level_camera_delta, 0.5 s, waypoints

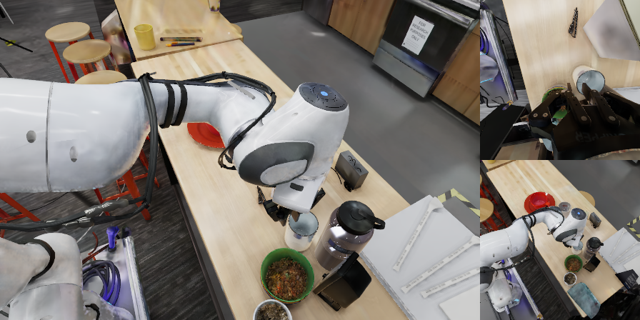R 111 563 323, -2 100 2, 93 1 36, 30. Camera 697, 0 75 66, 100 0 0

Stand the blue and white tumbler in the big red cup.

R511553497498497498499
